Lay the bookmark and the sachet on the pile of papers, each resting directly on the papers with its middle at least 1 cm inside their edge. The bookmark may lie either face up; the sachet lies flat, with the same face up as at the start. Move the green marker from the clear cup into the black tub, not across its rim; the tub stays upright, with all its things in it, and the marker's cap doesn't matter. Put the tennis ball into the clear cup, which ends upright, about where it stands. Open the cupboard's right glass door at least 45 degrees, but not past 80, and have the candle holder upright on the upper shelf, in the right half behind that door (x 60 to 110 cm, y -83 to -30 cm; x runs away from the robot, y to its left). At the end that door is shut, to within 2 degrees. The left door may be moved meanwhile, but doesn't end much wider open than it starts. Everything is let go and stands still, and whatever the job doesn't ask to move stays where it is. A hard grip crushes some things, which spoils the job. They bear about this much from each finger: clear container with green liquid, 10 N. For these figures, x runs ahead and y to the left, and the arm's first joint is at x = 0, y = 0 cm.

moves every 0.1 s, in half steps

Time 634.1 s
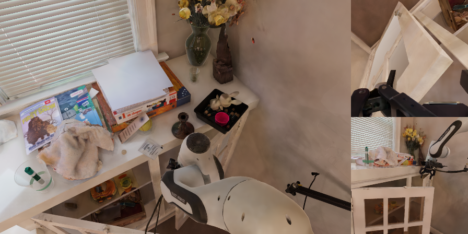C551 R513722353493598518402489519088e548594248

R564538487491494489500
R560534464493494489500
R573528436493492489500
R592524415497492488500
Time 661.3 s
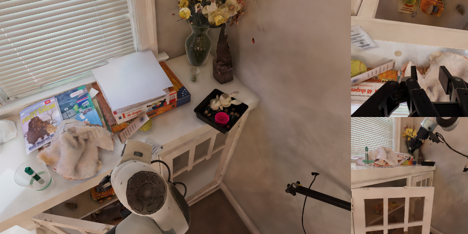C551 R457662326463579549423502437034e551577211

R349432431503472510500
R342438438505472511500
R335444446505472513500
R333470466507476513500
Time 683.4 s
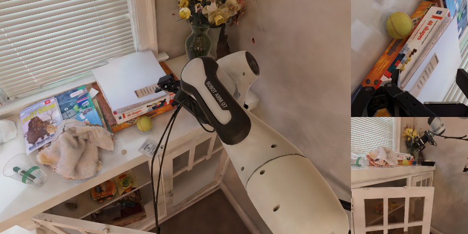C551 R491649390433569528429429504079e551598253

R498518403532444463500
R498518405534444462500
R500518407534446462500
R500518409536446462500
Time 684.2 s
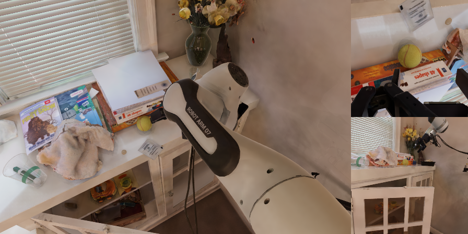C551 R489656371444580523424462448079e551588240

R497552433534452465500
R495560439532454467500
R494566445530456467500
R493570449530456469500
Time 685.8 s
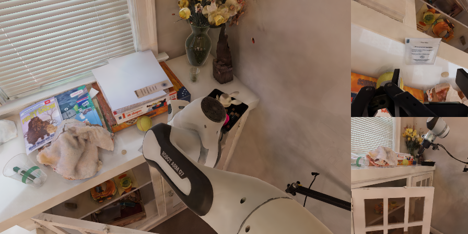C551 R487674358458587526448501415079e549584233

R504502502
R502502504
hold
hold
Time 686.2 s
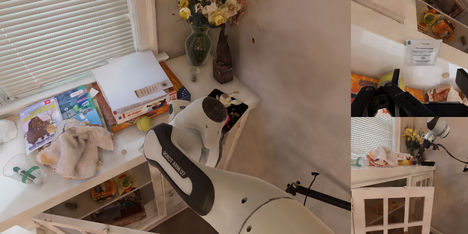C551 R488674358458587526448501415079e549584233

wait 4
R483518512
R466534520
R448554531
R435566541
R441566540
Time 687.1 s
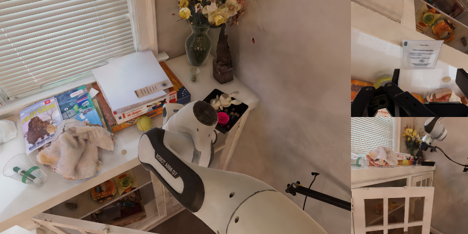C551 R483679359458587526448500415079e548586236

R454562537
R470552531
R481544526
R486532521
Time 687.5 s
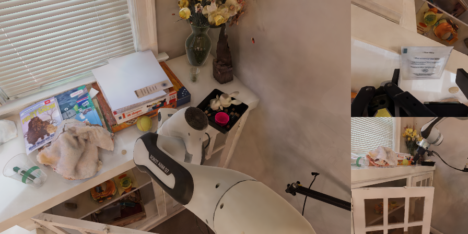C551 R479689362458587526448500415079e545591243

R488524515
R489520513
R489518511
R489514511
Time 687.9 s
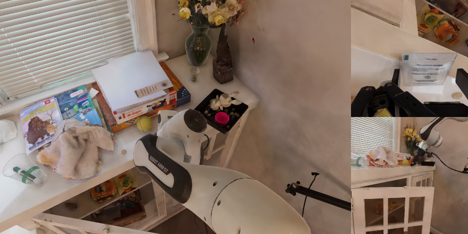C551 R479692363458587526447500415079e545592245

R489510511
R491506509
R491504509
R491502509502500502460
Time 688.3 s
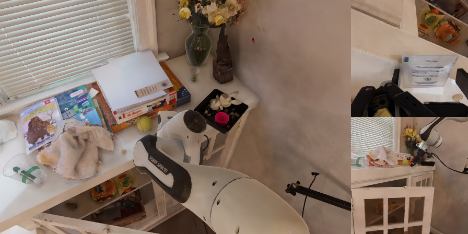C551 R478693363458587526447500415079e545592245

R491502509502500502460
R491504509502500502460
R492508503500500502460
R494510501500500500460
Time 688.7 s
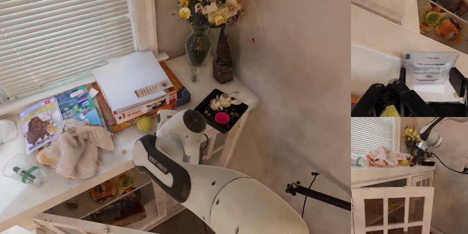C551 R478692364458587527447501415064e545592245

R494510501498500500460
R498510502498500500460
R500510500
R502510498
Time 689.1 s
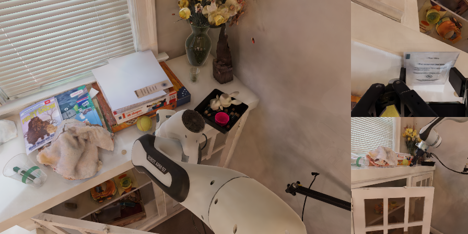C551 R477692364457586527447501415063e544593246

R504510498
R504510498
R504510498
R504510498
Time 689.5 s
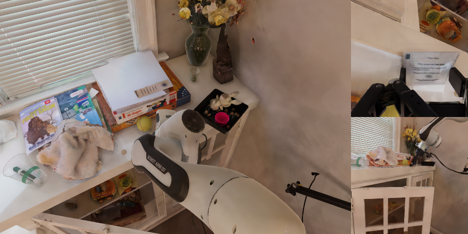C551 R477692364457586527447501415063e544593245

R504510498
R504510498
R504510498
R504510498
R504510498
R504510498
R504510498
R504510498
R504510498
R504510498
R504510498
R505486494
R503464492
R503432490
R503402488498502500490
R501366492496512500490
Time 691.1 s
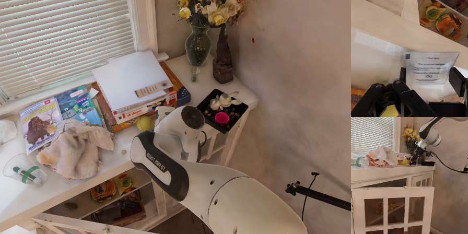C551 R476687365457586527446500416063e544592244

R501342494496520500490
R494320503496530500490
R487308513496538500490
R467328543500544502490
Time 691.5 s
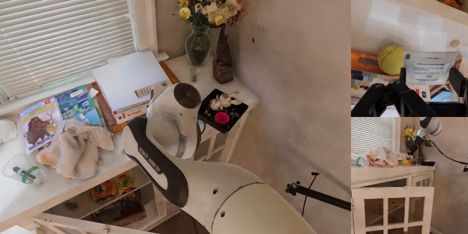C551 R473667368459585532437499422063e544589240

R450352569504546504490
R435402596508544505490
R425442617511540507490
R424474624513534507490
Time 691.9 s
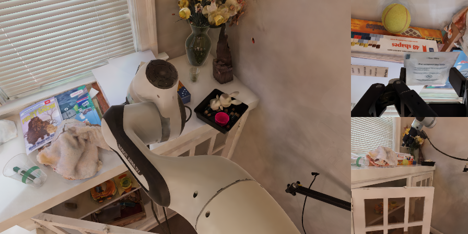C551 R462649379464582544421499438063e537593244

R428486627513532507490
R437488620515526506490
R445482613515522506490
R459484598511518505490
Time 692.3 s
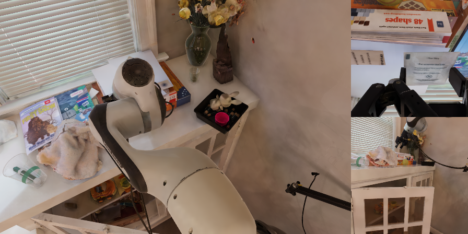C551 R452651392466579551416499446063e529606254

R471486585510514503490
R487494567506510501490
R496498554504508500490
R506502539502508500490
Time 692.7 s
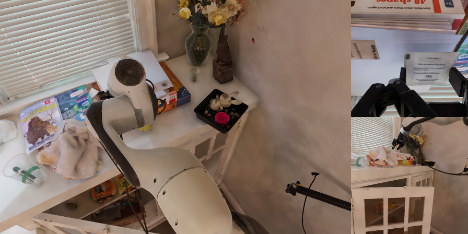C551 R446655402466577554415499448063e523621262

R511504525502508498490
R518506518502508498490
R521504512500508498490
R521492510502508500490
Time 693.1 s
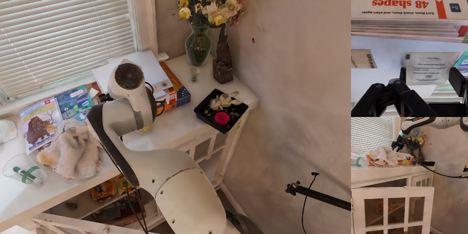C551 R445660403467577554414499448063e522625263

R521486510502508500490
R521486510502508500490
R521486510502508500490
R521486510502508500490
R521486510502508500490
R519486508502506498490
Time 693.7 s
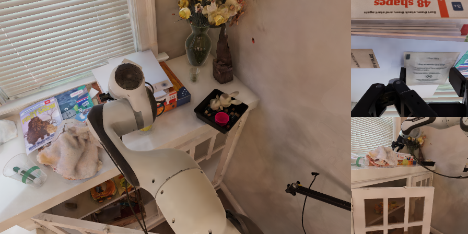C551 R445659404467577555414499450063e522625263

R515488506
R512488501
R508490499
R504490498
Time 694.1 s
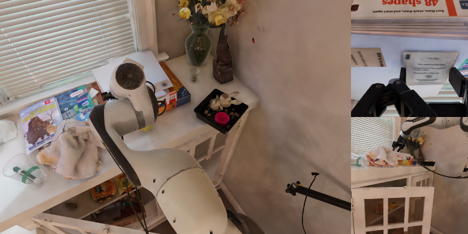C551 R447659405469577556413500452063e523625264

R500492496
R499494494
R499496494
R499500494
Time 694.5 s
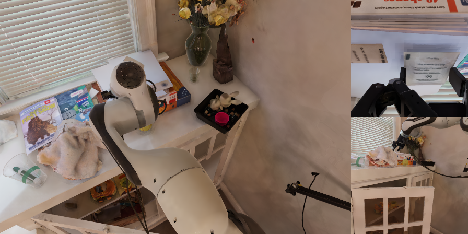C551 R448657405469576557412501452063e523625264

R499504494
R499506494
R499504494
R496502496
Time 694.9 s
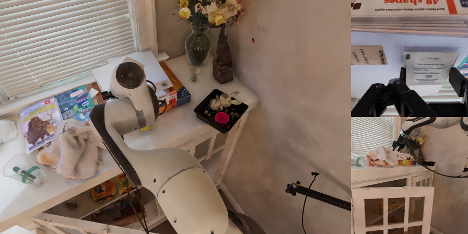C551 R448658405469577556413500452063e523625263

R496500496
hold
hold
hold
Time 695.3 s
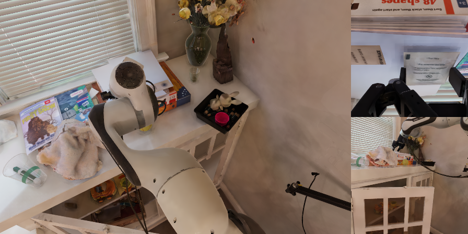C551 R447658404469577556413500451063e523624263

hold
hold
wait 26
R502500502500500500514
hold
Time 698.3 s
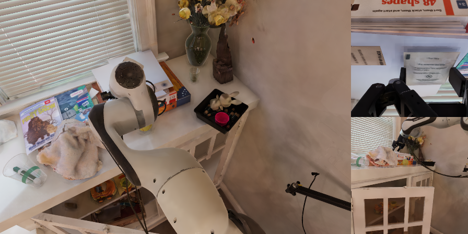C551 R447658404469577556413500451066e523624263

hold
R500500502500500500494
R500500502500500500486
R500500502500500500487
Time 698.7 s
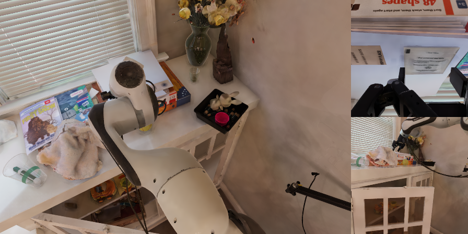C551 R447658404469577556413500451064e523624263

hold
hold
hold
hold
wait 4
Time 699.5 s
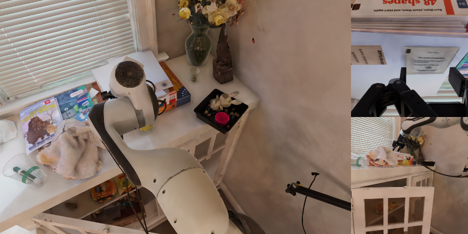C551 R448658404469577556413500451063e523625263

hold
hold
hold
hold
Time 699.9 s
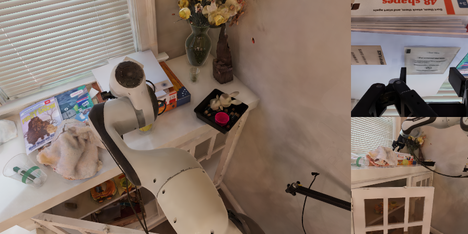C551 R447658404469577556413500451063e523625264

hold
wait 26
R507482487500500500521
R513462475500500500521
R508436445500498500518
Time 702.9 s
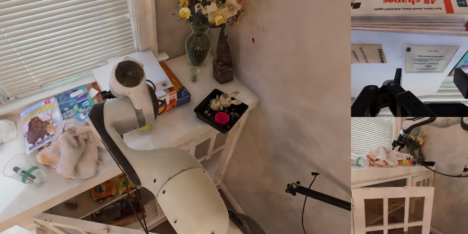C551 R448656404469577556413500451079e523623262

R501414418500496500509
R471406380496492498500
R446408353495490493500
R425428335495486491500
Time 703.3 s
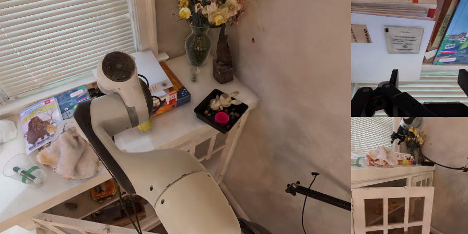C551 R443643394467576555415501448083e524611256

R416448326493486487500
R412480329498484486500
R409502337500482482500
R406530349504480480500
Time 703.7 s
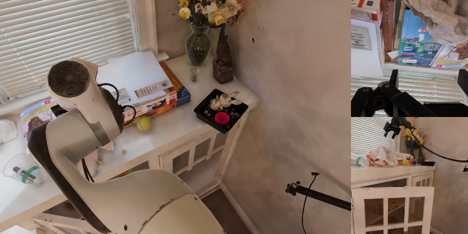C551 R424637367466579551423507437083e522600243

R403546357506480479500
R400554364510478479500
R395552370512476481500
R391548373514476483500
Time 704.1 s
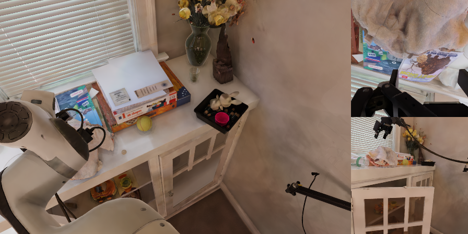C551 R406645346469581549434519427083e517598236

R389544377514476483500
R387550391516476486500
R386560405516476486500
R402576441513480487500
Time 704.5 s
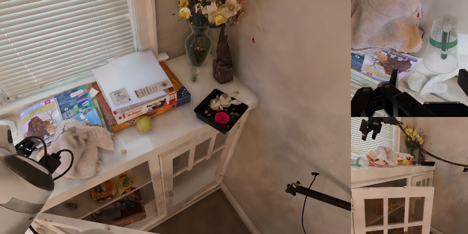C551 R390653327470582550448530420083e510600231

R414584473513484489500
R430588513513486491500
R440588536513488493500
R449576545513490495500
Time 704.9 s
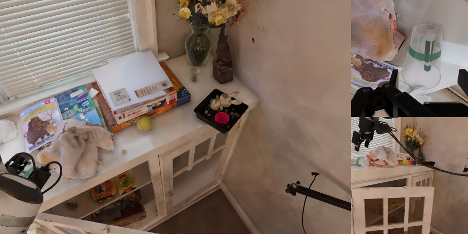C551 R382668324473582550456536418083e503608233

R453564545512490497500
R462534536510492501500
R471510527510494503500
R478492520508496505500
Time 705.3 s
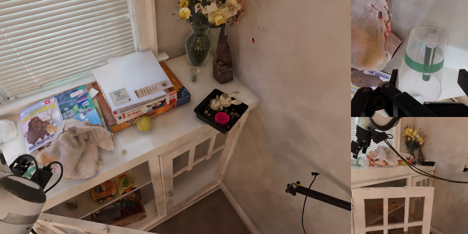C551 R379676327473582551459538417083e499615235

R482486514508498505500
R485486512506498505500
R487490511506498505500
R489496509
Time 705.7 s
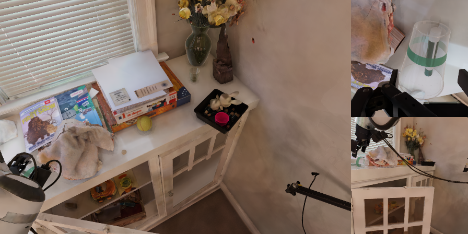C551 R377674329472580552459539418083e499616235

R491500507
R496502504
hold
hold
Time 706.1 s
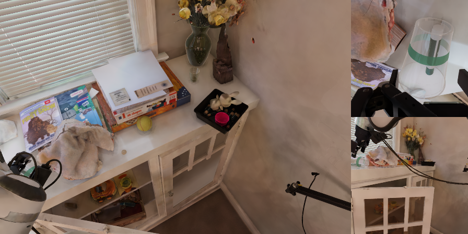C551 R377675330471580553459540418083e498617236

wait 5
R497514506498500498500
R493526513496500496500
R490540521496500496500
R487548525495500493500
